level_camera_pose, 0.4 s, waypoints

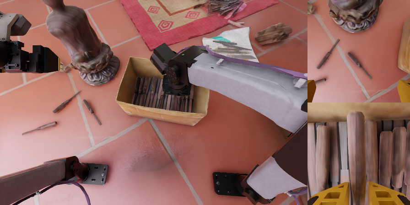R 74 462 275, 9 94 32, 98 -3 -19, 16. L -330 258 242, 4 89 45, 100 -2 -4, 93. Camera 559, -4 90 43, 100 4 0
R518616319509594532598497481016 L417564310504589545600498496093

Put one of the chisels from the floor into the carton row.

R518618319508594533598498481000
